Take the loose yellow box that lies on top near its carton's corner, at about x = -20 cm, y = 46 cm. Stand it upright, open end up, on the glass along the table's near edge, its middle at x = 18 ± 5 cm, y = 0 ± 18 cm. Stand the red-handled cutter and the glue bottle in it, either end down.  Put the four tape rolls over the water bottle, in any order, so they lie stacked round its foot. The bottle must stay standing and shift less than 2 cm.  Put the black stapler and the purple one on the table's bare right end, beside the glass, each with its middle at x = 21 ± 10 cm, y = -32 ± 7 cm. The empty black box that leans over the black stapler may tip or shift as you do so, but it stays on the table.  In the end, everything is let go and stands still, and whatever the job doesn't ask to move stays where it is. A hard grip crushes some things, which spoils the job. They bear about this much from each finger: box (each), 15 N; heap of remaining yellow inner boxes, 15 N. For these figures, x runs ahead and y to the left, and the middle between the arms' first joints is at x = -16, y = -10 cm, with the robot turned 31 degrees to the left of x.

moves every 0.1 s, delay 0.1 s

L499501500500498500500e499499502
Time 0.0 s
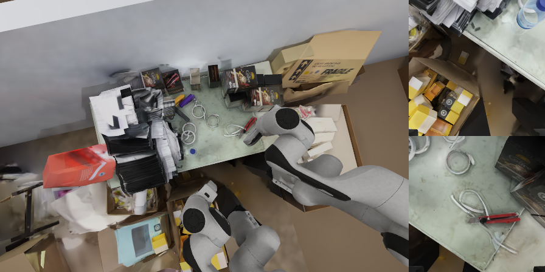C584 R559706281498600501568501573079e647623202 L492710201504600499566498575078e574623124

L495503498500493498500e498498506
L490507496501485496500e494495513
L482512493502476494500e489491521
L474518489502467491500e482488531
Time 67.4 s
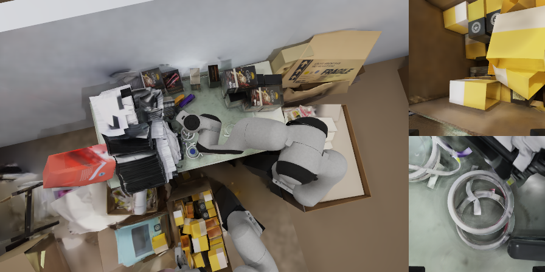C584 R482758291497599510420492560077e574640255 L464790105486582555520557420078e501642113

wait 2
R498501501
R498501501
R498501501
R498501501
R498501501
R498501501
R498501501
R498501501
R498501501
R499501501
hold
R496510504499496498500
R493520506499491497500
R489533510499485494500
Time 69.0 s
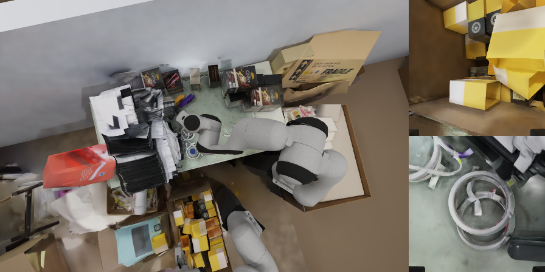C584 R482758291497600510419492559077e574640256 L464790105486582555520557420078e501642113

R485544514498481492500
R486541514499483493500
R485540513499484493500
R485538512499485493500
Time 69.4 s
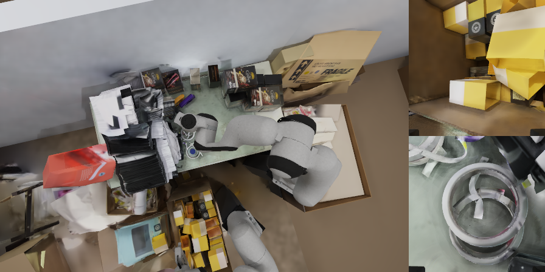C584 R479770293501600508410497543077e568648260 L464790105486582555520557420078e501642113

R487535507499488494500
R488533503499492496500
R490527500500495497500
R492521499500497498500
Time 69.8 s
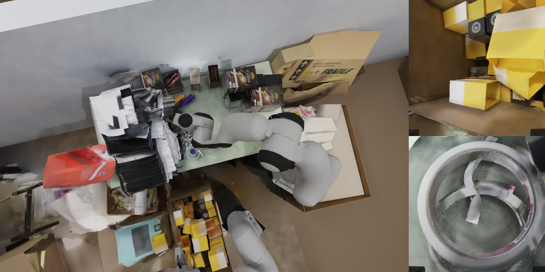C584 R477779295504600507406501535077e564655263 L464790105486582555520557420078e501642113

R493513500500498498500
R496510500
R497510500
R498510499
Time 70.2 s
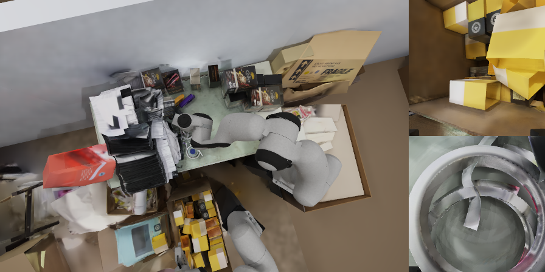C584 R476780295503600508406501535077e563657264 L464790105486582555520557420078e501642113

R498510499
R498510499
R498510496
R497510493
